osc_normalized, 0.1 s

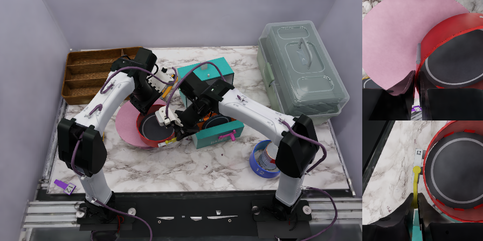R 213 53 170, -32 66 -68, 90 44 1, 5. L 328 169 161, 17 -18 -97, -74 -67 -1, 4. Camera -156 38 956, 48 0 -88, -1 -100 -1

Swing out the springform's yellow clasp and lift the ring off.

[-0.003, -0.016, 0.001, 0.000, 0.005, -0.122, 1.00, -0.003, 0.002, 0.000, -0.003, 0.000, 0.025, 1.00]
